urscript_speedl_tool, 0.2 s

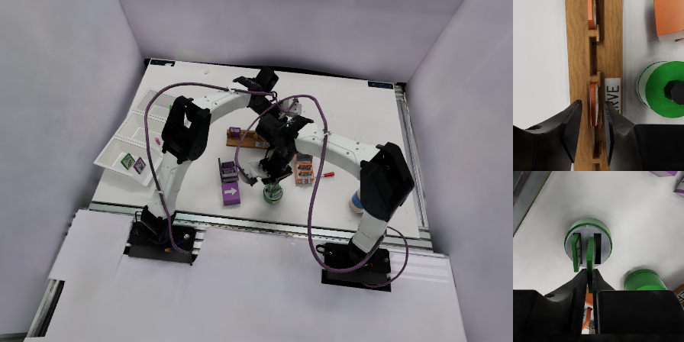R 73 793 383, -30 93 -22, -56 2 83, 5. L 95 814 602, 66 75 -5, -12 3 -99, 25. Camera 891, 2 88 47, 100 -2 0

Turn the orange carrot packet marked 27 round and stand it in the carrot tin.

speedl(in_tool([0.000, 0.001, -0.004, 0.00, 0.00, 0.00]), a=5) # right
rq_move(255) # right
speedl(in_tool([0.002, -0.001, -0.002, 0.00, 0.00, 0.00]), a=5) # left
rq_move(176) # left
